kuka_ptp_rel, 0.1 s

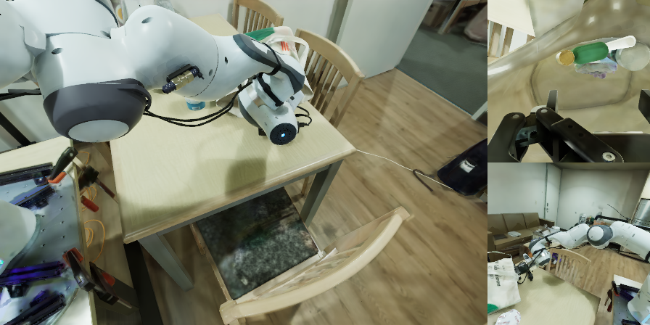R joints -15 78 28 -63 76 136 -141, 819 192 80, 47 84 -27, -88 46 -10, 81. Camera 361 -421 590, 31 55 -78, 87 -49 0

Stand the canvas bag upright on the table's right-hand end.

PTP_REL {A1 -0.97, A2 -1.44, A3 -0.61, A4 -1.95, A5 -0.16, A6 -0.62, A7 0.62}
GRIP(75.5)
